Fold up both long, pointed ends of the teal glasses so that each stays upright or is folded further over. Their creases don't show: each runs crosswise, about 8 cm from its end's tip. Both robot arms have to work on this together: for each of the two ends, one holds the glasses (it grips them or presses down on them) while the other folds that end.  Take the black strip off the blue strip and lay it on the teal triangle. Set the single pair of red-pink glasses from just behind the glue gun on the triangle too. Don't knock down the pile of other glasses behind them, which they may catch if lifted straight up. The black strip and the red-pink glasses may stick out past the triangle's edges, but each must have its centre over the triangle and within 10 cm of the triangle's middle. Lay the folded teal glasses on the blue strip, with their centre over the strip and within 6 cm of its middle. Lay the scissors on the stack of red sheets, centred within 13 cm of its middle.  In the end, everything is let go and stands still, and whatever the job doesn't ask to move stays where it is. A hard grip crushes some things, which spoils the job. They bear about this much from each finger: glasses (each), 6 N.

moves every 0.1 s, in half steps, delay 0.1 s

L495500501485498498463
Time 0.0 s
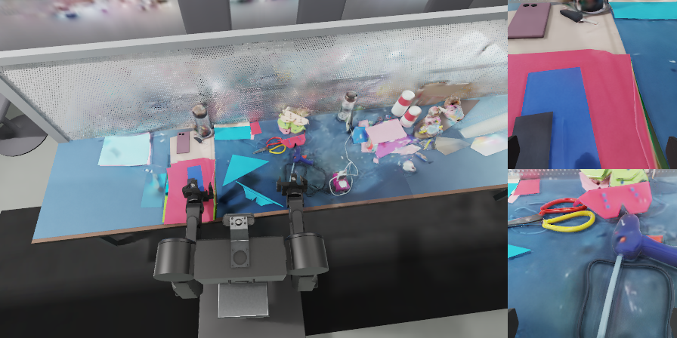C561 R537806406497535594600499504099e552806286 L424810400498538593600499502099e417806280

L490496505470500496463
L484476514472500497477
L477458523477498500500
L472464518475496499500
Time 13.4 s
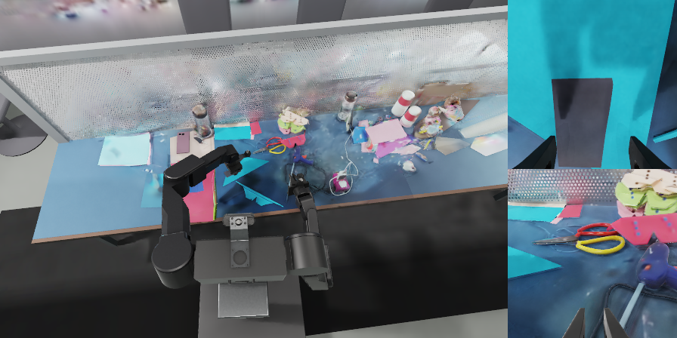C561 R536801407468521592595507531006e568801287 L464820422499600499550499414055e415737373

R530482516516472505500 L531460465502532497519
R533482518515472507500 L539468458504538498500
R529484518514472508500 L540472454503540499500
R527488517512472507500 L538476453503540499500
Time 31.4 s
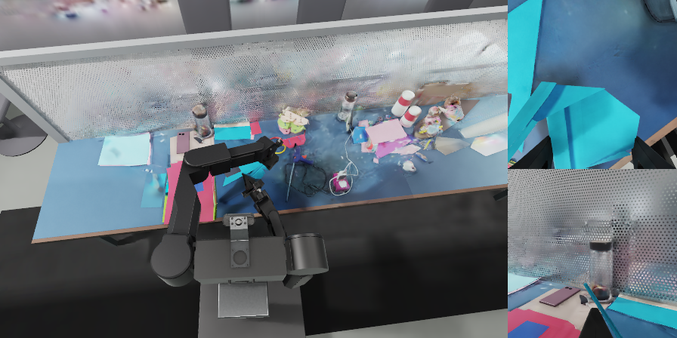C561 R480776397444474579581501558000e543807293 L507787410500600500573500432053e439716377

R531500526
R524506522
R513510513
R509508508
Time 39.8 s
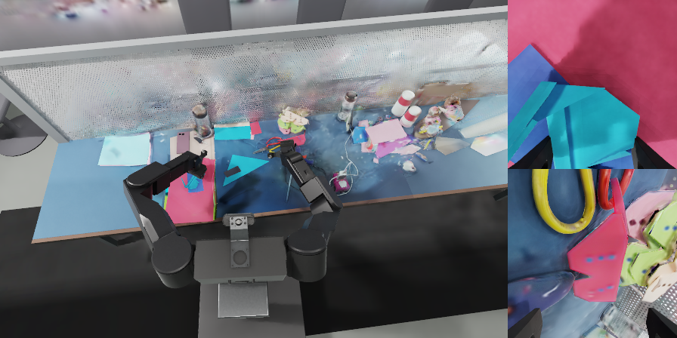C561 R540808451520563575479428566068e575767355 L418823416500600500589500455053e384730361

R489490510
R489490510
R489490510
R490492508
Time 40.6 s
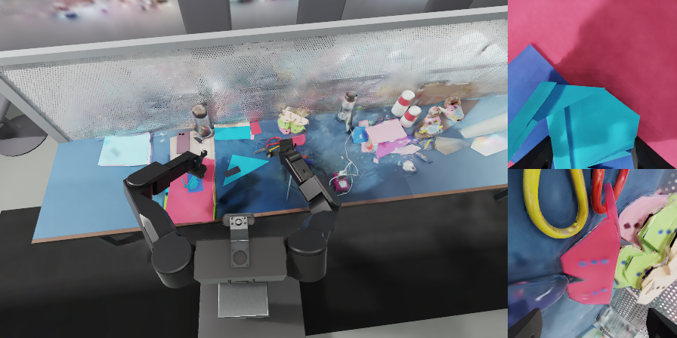C561 R539807452520562575478428566068e574766356 L418823416500600500589500455053e384730361

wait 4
R504518512499500502500 L500500500500500500512
R507536523496498502500 L500500500500500500512
R512548531 L500484500502500501508
R516546535 L500470500
R515532525 L504442500
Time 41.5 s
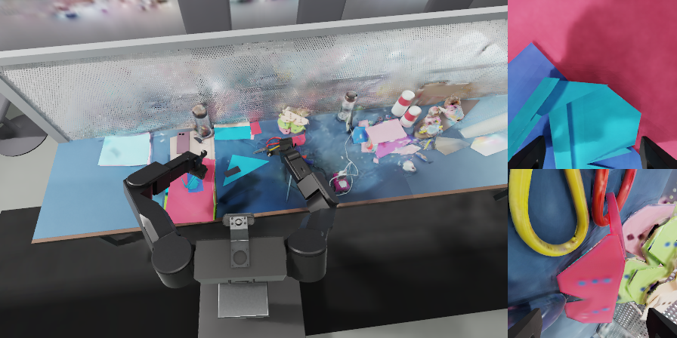C561 R539813459518563576478428565068e570764359 L418823415500600499589500455064e383728361

R515522514 L499416506
R512514507 L497410517505502499500
R506512506 L502412515507502497500
R501508505 L504416505
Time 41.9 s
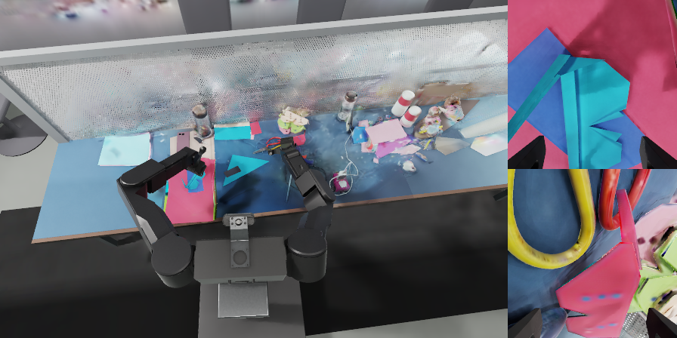C561 R541816461519564575478429567068e568763361 L418812415499600499589500454064e380723360

R501506505 L501420503
R503506507 L491414506e473460479
R505508508 L482414503
R502506504 L482432503
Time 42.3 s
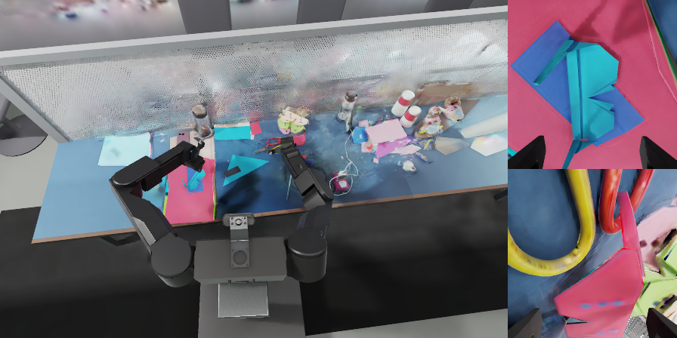C561 R541817463519564575478429566068e567763362 L417800415500600498589499454064e377717357

R502504501 L461446502
L446456493
L435460491
L429460494
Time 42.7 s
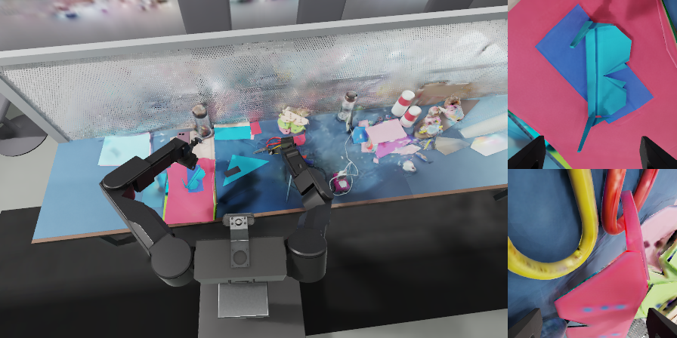C561 R542818463519564574478429567068e566762363 L407792413500600499589499454064e371712351

L434462493e471466466
L434466493e475466468
L448472497
L455482496
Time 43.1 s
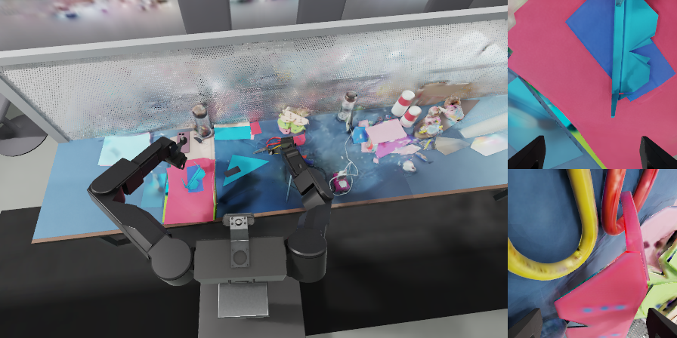C561 R542818463519564574478429567068e566762363 L398787411501600500588499453064e366709346

L459484494
L454480498
L456480499
L463484499e496474491
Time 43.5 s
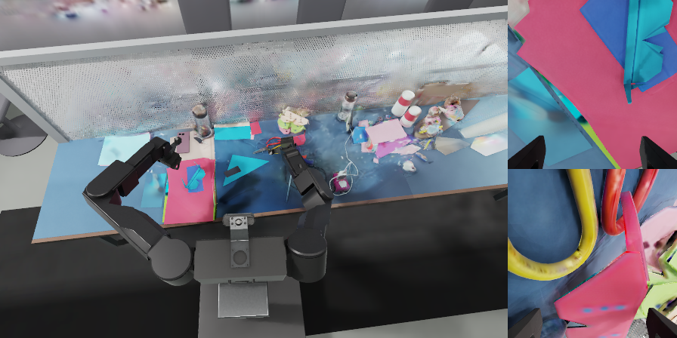C561 R542818463519564574478429567068e566762363 L393786410502600500588499453064e364708343

L471484498e498472492
L471482498
L472484499
L471488498
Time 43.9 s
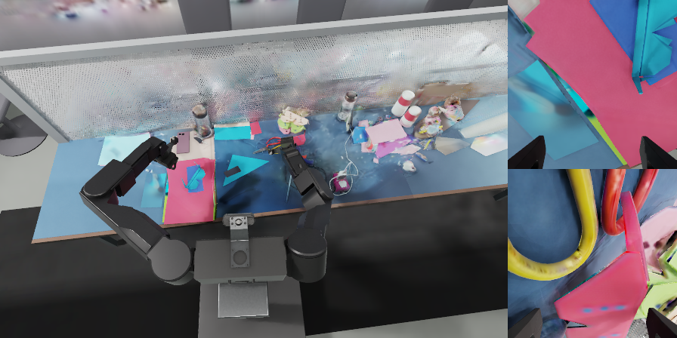C561 R542818463519564574478429567068e566762363 L390785410501600500588499453064e363705342

L471486498
L478486501
L486486501e500482496
L487488502
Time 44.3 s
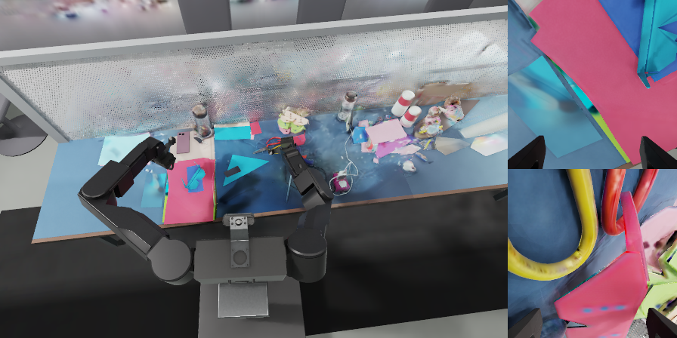C561 R542818463519564574478429567068e566762363 L387784409501600500588499453064e362705341

L490488501
L493490503
L493490503
L495490501
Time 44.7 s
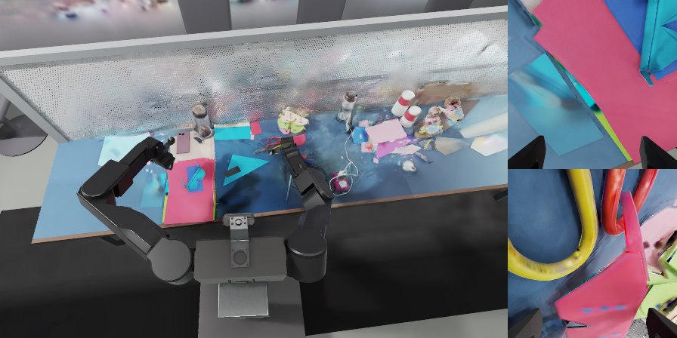C561 R542818463519564574478429567068e566762363 L387784409500600500588500453064e363704341

L496494500
hold
hold
hold
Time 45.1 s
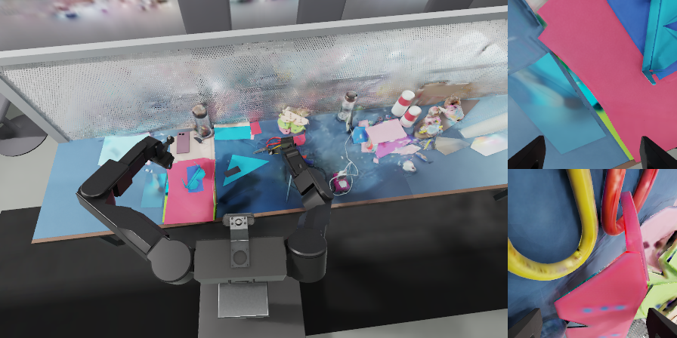C561 R542818463519564574478429567068e566762363 L386783409500600500589500454064e363703341

hold
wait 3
R500502507
R502504515
R503504511
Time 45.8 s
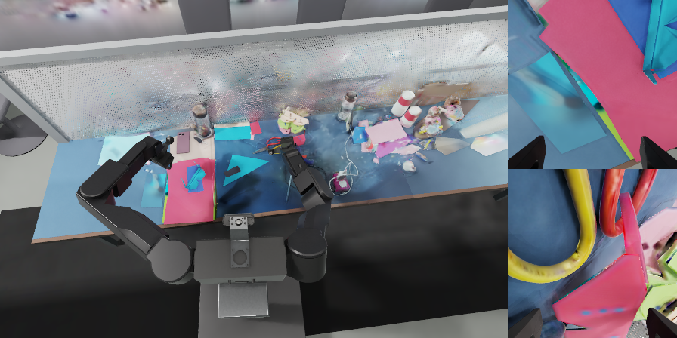C561 R541818464519564575478429566068e565762363 L386783410500600501589500454064e362703341

R505502503
R505506499498502499494
R505508499498500499494
R502506501
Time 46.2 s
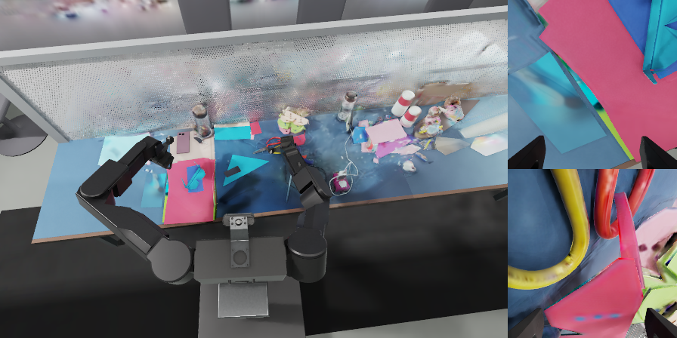C561 R542818465519564574478429567064e564761364 L386783410500600501589500454064e362703341

hold
R499498502500500500495
R497496501500500500495
R497496501
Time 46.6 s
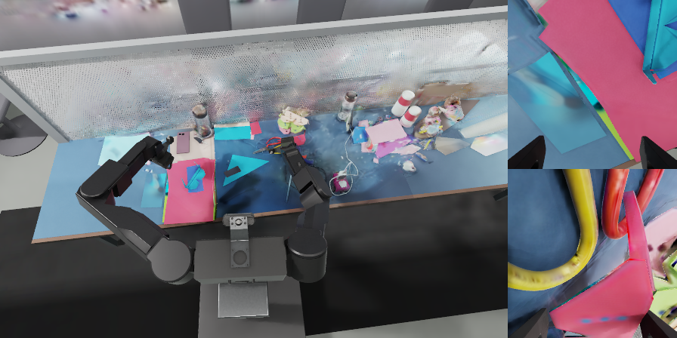C561 R542819465519564574478429567058e564761364 L386783409500600501589500454064e362703341

hold
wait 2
R499492495
R502486489
R505472480
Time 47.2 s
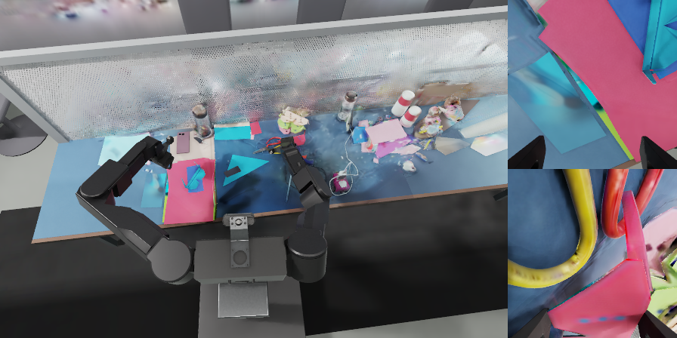C561 R540818464519564574477430567057e565761364 L386783409500600500589500454064e362703341

R513466471
R528462461
R524464454
R515458453
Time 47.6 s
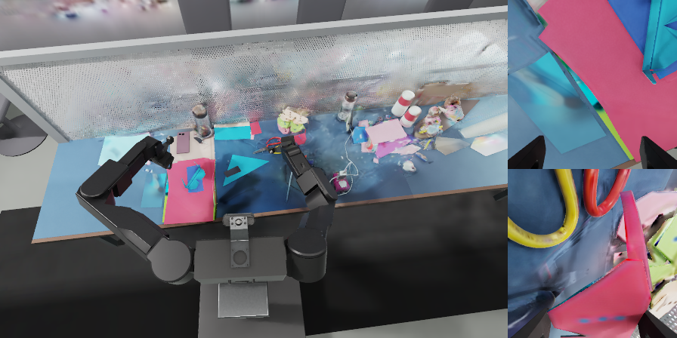C561 R542810460520564574477430567057e571762361 L386783409500600500589500454064e362703341

R512452453
R512470470
R511492486
R511510490
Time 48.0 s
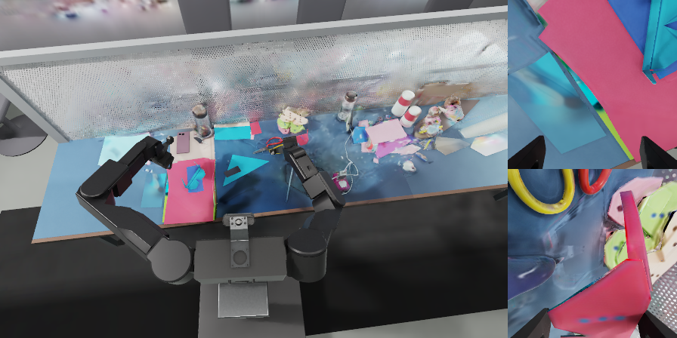C561 R543802454519564575477429566057e577763357 L386783409500600500589500454064e362703341

R512512491
R511512490
R512512491
R511510493
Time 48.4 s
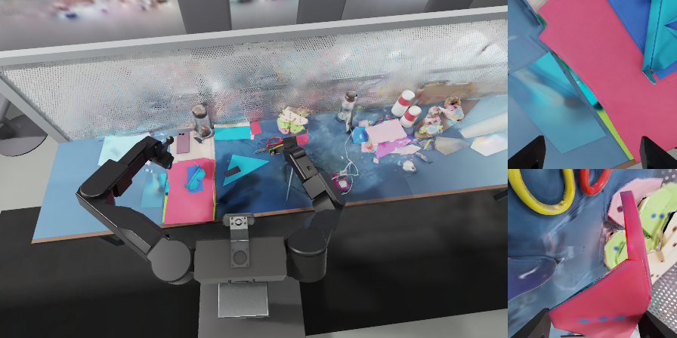C561 R543802453518564575477429566057e577763356 L386783409500600500589500454064e362703341

R509504496
hold
hold
hold
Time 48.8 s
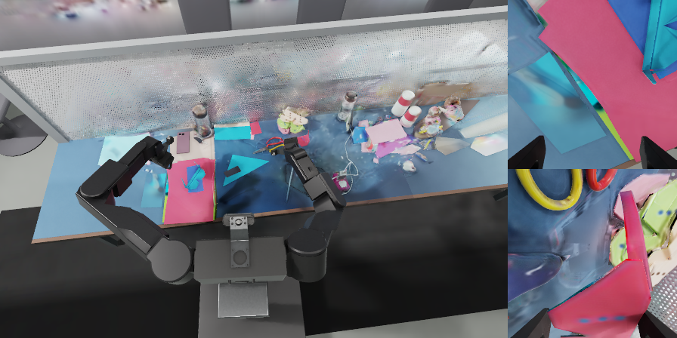C561 R544803453519564574477429567057e578763355 L386783409500600500589500454064e362703341

hold
R471500489500496500500
R444500480500490500500
R420502474501486503500
R436502482502490501500
R424502482501486503500
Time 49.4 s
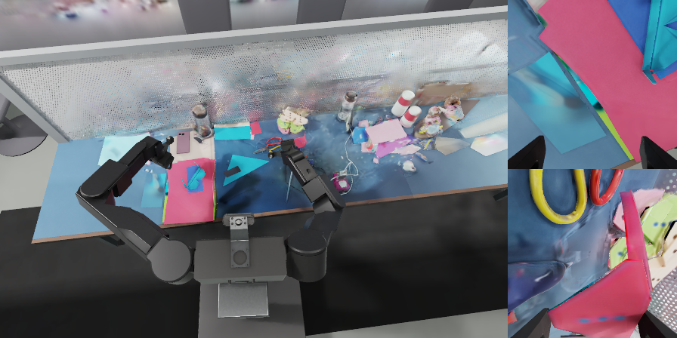C561 R539803449517564575475429566057e577765355 L386783409500600501589500454064e362703341

R422502478500486500500
R409502473500484500500
R425506477499486502500
R427504477499486502500
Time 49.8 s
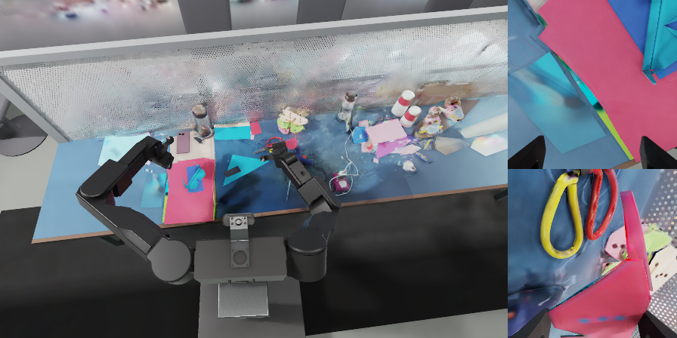C561 R527803446511563577471428563057e573768355 L386783409500600501589500454064e362703341

R427504477498488499500
R406506470498484499500
R420506477499486502500
R430504476499486502500
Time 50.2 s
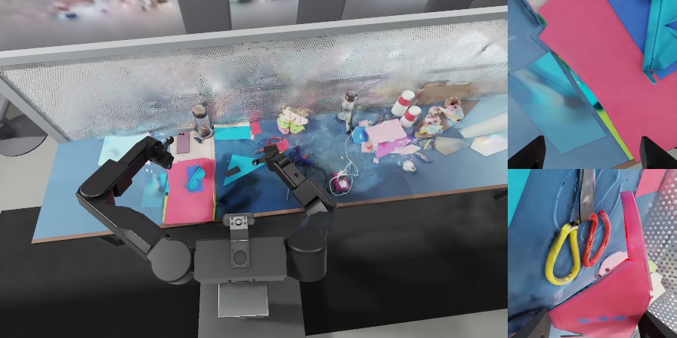C561 R515803442506564577466429562057e569770356 L386783409500600500589500454064e362703341

R430504476500486500500
R413504470500484500500
R426504476500488500500
R430502476500488500500
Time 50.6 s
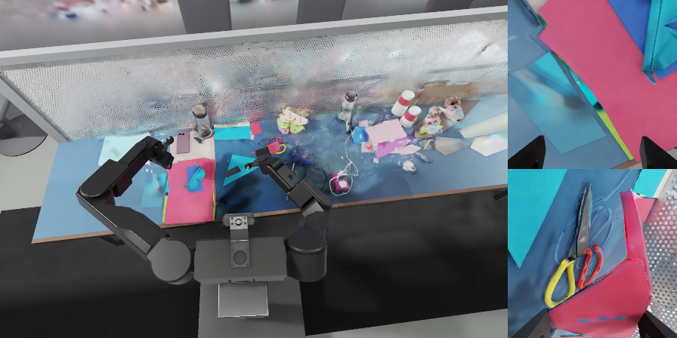C561 R504803438500564577462429559057e565772357 L386783409500600500589500454064e362703341

R428502475501486498500
R409502468500484500500
R427502474500488500500
R432504477500488500500
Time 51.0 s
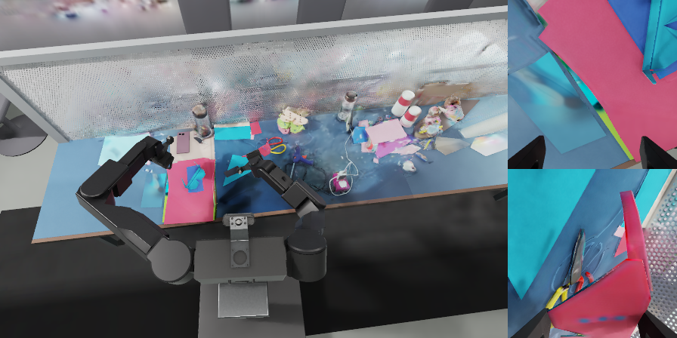C561 R493803434495564577459429557057e559773358 L386783409500600500589500454064e362703341

R430508476499486497500
R417508471501484498500
R414518471500486500500
R428530475500492500500
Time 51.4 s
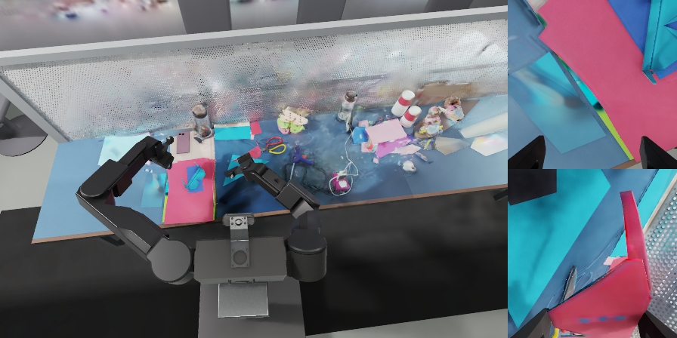C561 R481804430489564576454428553057e553774359 L386783409500600501589500454064e362703341

R445536478
R458542481496498495500
R468538487
R471534489
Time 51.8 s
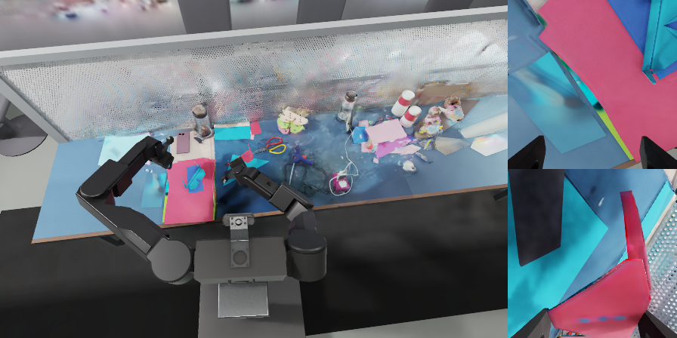C561 R472809427487563576454428552057e546777358 L386783409500600501589500454064e362703341

R472532488
R476526490
R479520492
R485520493
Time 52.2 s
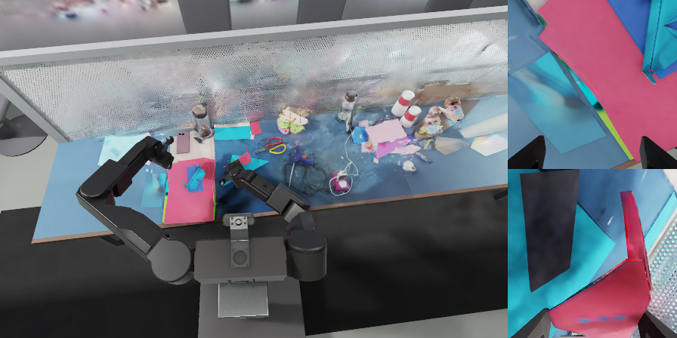C561 R469813426488564576454429552057e544778358 L386783409500600501589500454064e362703341

R487522494
R488524493
R488524493
R488518493
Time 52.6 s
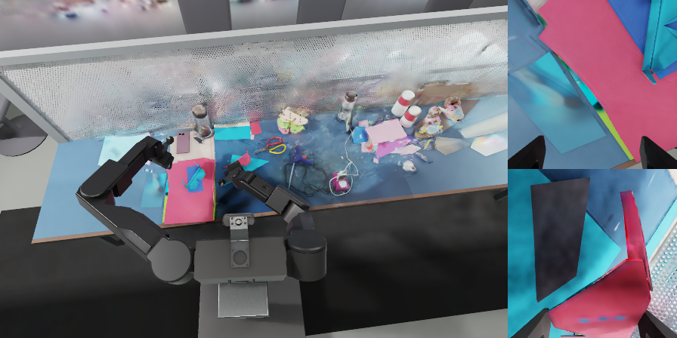C561 R469815426488564576454428553057e543778357 L386783409500600501589500454064e362703341

R489512495
R489508495
R489506495
R487506494
R487506494
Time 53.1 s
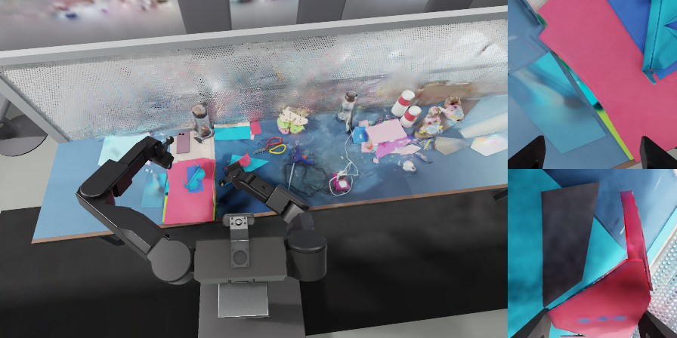C561 R469817426488564576454429553057e543779357 L386783409500600501589500454064e362703341

R490504496
hold
hold
hold
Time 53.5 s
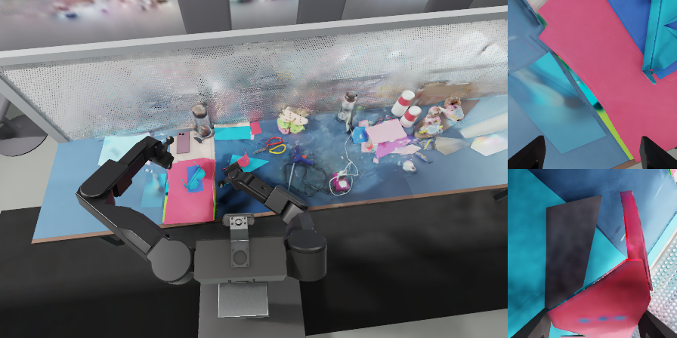C561 R468817425488564576453429552057e542779357 L386783409500600501589500454064e362703341

hold
hold
R497498501500500500510
R497498501502500501510
R499498502502500501506
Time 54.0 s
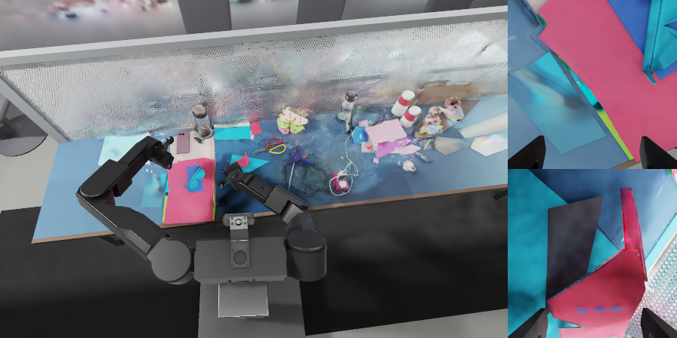C561 R467817425488564576453429552063e542779357 L386783409500600501589500454064e362703341

hold
hold
hold
R504488486
R507476474499500502500
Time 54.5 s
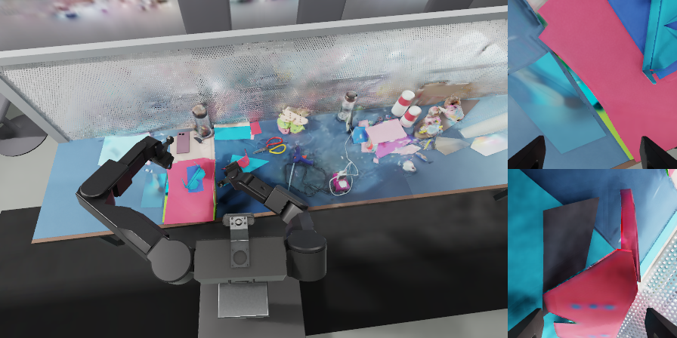C561 R467817425488564576452429552066e542779356 L386783409500600501589500454064e362703341

R508448453493504515500
R523426451490510520500
R548440487489514526467
R565464521488516530467
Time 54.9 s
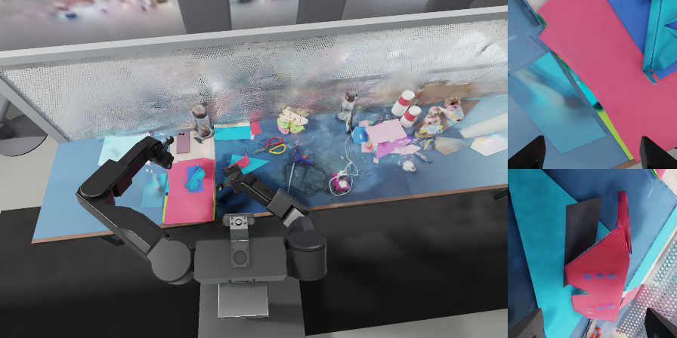C561 R468810416486569571459430559059e544783352 L386783409500600501589500454064e362703341

R568488530491516518481
R571500529491516515500
R563502527486514522500
R569500533489516519500
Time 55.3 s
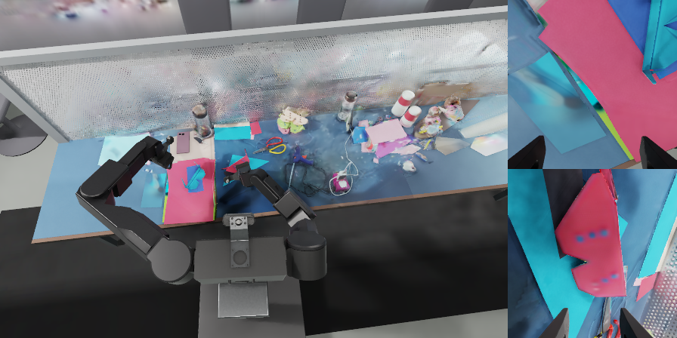C561 R478807419480572567475430567033e551784350 L386783409500600501589500454064e362703341

R584506539486518515500
R579510536483516520500
R575504539487516518500
R580502542488518516500
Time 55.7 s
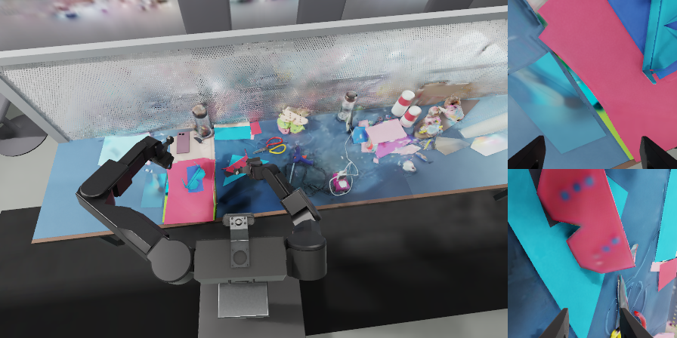C561 R489808425475575561490436576033e557783348 L386783409500600501589500454064e362703341

R577500542486518519500
R575498541488518516500
R581492547488518516500
R579488548488518520500
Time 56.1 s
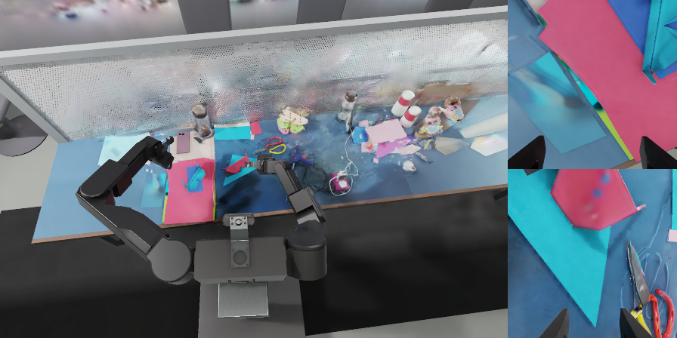C561 R500811430470578554505444583033e562782347 L386783409500600501589500454064e362703341

R579488548490518517500
R581492544488518516500
R574492543489516519500
R574488543490516517500
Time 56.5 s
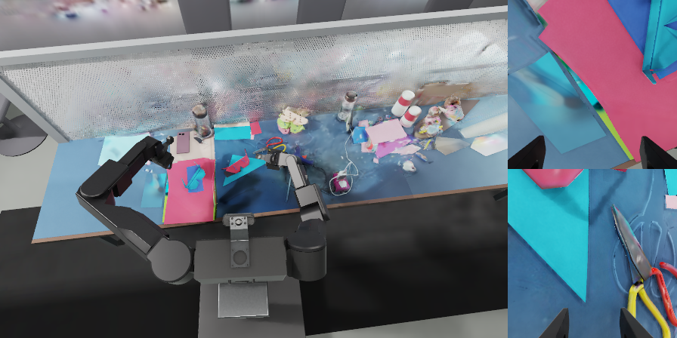C561 R511812435464579549519455587033e566779348 L386783409500600501589500454064e362703341

R557488533495512509500
R546488528496510507500
R538488526495508509500
R543484529496510510500
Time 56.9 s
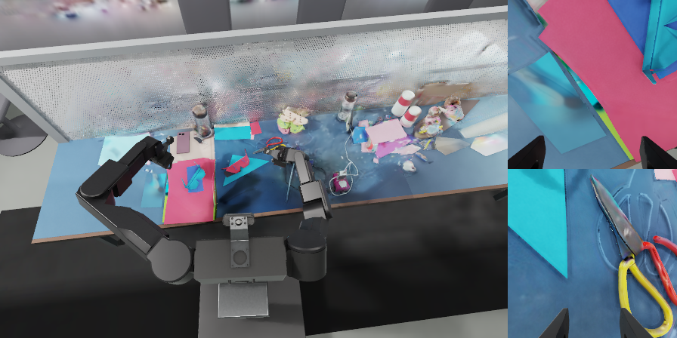C561 R518813439461580546527462589033e569776350 L386783409500600501589500454064e362703341

R544480527498510508500
R537484520499508506500
R531484521499508506500
R530482520499508506500
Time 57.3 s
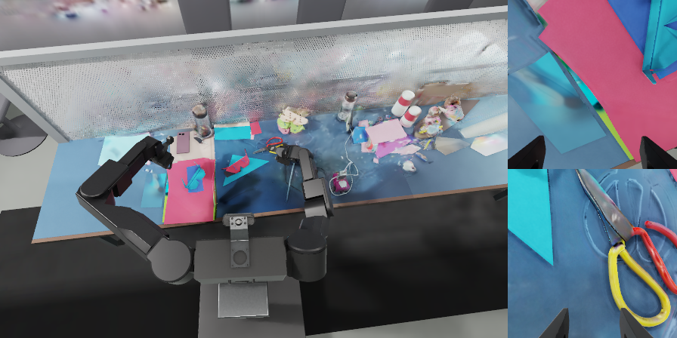C561 R523813441459579545532467589033e570774351 L386783409500600501589500454064e362703341

R531480521501508505500
R531480521501506505500
R529482518501506503500
R525480517
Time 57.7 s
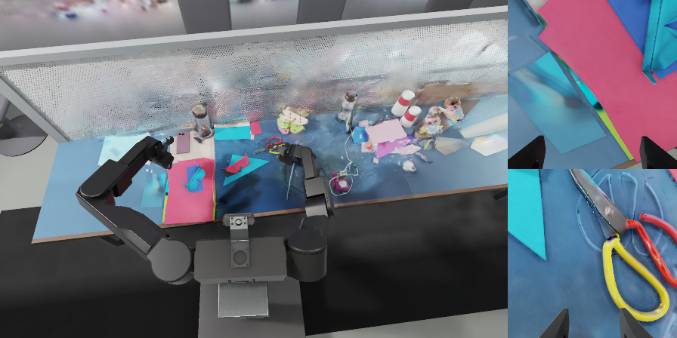C561 R525813443457579544534470589033e571773352 L386783409500600501589500454064e362703341

R517478515
R515480514
R515478514
R513484510
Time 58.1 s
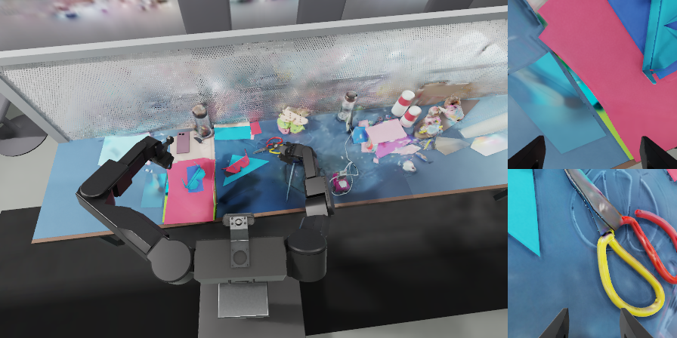C561 R526812444457579544536470588033e571772353 L386783409500600501589500454064e362703341

R507492504
hold
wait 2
R491518515
R482534526500498500500
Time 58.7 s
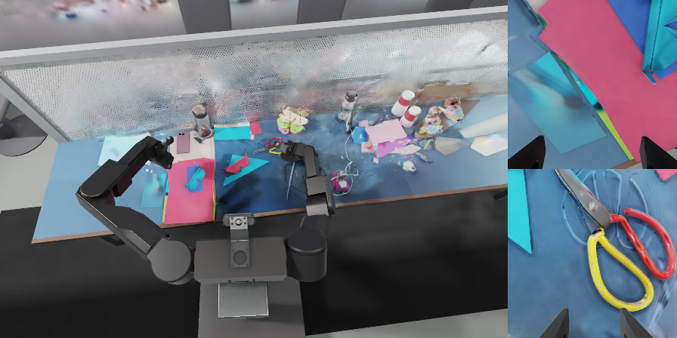C561 R527811445457577546537468587033e572771353 L386783409500600501589500454064e362703341

R482538517495496497500
R473538509494496499500
R471538508
R471536506
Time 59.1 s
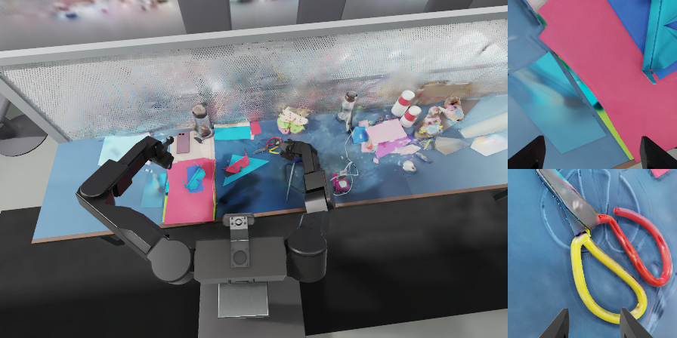C561 R527815450457577547537468587033e570767357 L386783409500600501589500454064e362703341

R476528504
R479524504
R479522504
R478518501
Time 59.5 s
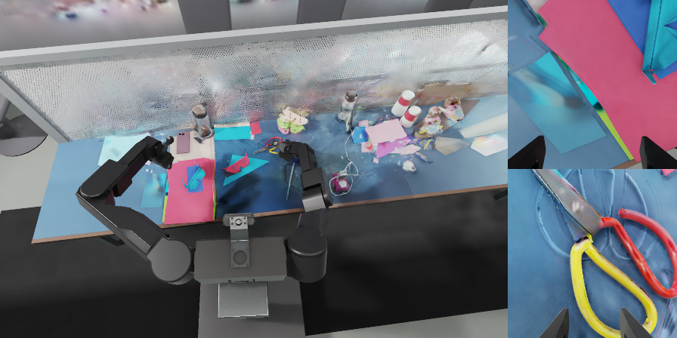C561 R526819452457577546538469587033e567766360 L386783409500600501589500454064e362703341

R478518498
R478518501
R478516501
R478516501
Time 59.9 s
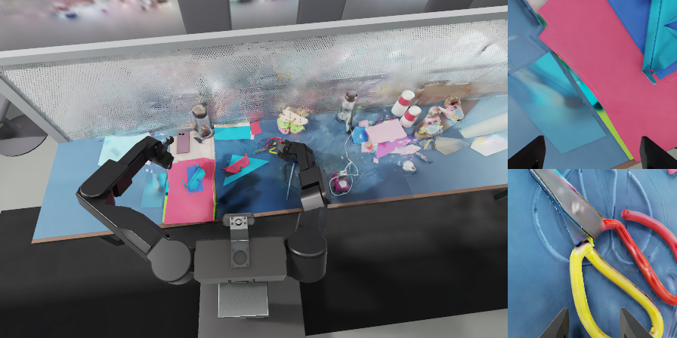C561 R524821453457577546538469587033e566765361 L386783409500600501589500454064e362703341

R481512500
R485510498
R485506498
R486506496
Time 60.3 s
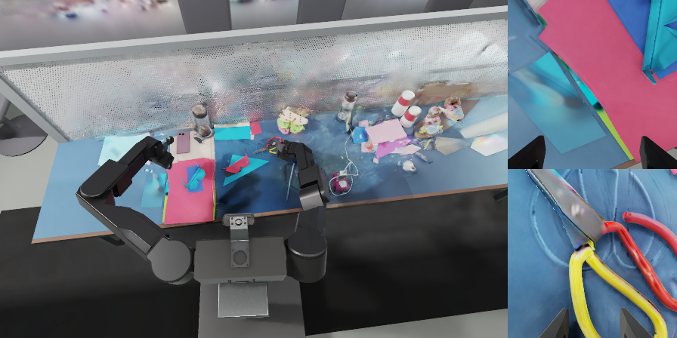C561 R524822453457578546538470587033e564764363 L386783409500600501589500454064e362703341

R484506495
R483506497
R486504496
R492504498
hold
